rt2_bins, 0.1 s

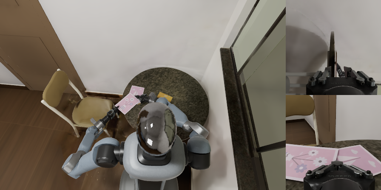R 602 132 10, 49 76 -43, 84 -54 1, 0. L 485 273 7, 77 -64 0, 0 0 100, 33. Camera -180 35 1252, 54 2 -84, 2 -100 -1

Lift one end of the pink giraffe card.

0 128 128 128 128 128 128 255 129 128 128 127 128 128 175
